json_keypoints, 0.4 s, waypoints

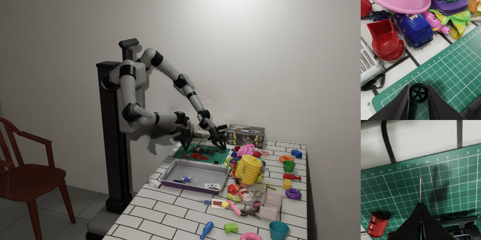R 355 -26 23, -1 1 -100, 19 98 1, 0. L 565 58 28, 64 -46 -62, -59 -81 0, 21. Camera 908 -1657 834, -32 88 -34, 94 34 0
{"right": {"points": [356.6, -27.3, 143.4, 353.5, -36.0, 23.4, 357.3, -15.8, 23.6]}, "left": {"points": [488.4, 114.0, 102.3, 552.9, 41.9, 28.5, 576.8, 74.8, 28.4]}}

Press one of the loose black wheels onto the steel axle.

{"right": {"points": [365.5, -55.7, 232.5, 396.1, -40.5, 117.1, 394.7, -20.9, 121.0]}, "left": {"points": [488.3, 122.2, 149.8, 517.6, 26.7, 82.6, 533.2, 37.7, 76.7]}}
